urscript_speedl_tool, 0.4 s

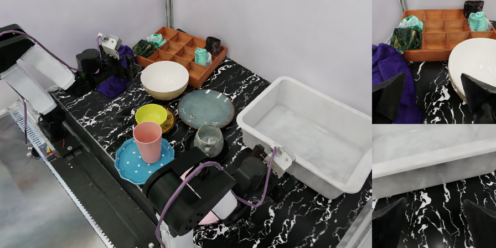R 263 734 447, 77 23 60, 60 9 -80, 84. L -214 688 898, 54 7 84, 84 -1 -54, 84. Camera 823, 0 76 65, 100 0 0

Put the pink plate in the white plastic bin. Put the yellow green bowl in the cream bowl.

speedl(in_tool([-0.026, -0.047, -0.085, 0.03, -0.16, -0.31]), a=5) # right
rq_move(0) # right
speedl(in_tool([0.004, 0.050, -0.033, -0.15, -0.36, 0.02]), a=5) # left
rq_move(0) # left
